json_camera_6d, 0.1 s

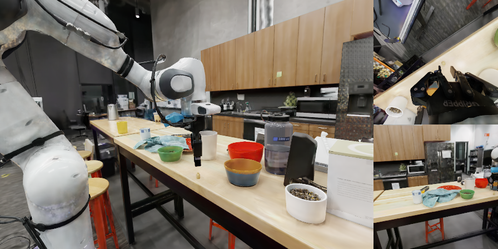R 37 129 637, 6 99 16, -3 -15 99, 35. Camera 294, -6 -99 -16
{"arm": {"position": [0.037, 0.129, 0.637], "rotation": [-0.997, 0.068, -0.021, -0.031, -0.154, 0.988], "gripper": 0.035}}

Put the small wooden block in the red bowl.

{"arm": {"position": [0.038, 0.136, 0.638], "rotation": [-0.998, 0.066, -0.025, -0.035, -0.152, 0.988], "gripper": 0.035}}
